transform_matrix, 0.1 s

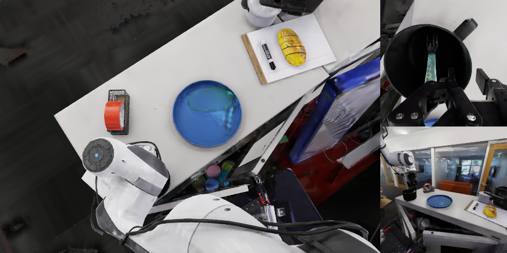R 433 212 93, -2 -5 -100, 94 35 -3, 36. Camera 288 104 994, 20 -11 -97, -48 -88 0
matrix: -0.348 0.937 -0.016 0.433 0.936 0.347 -0.055 0.212 -0.046 -0.034 -0.998 0.093; gripper: 0.036

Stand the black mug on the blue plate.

matrix: -0.365 0.929 -0.052 0.436 0.931 0.365 -0.014 0.222 0.006 -0.054 -0.999 0.072
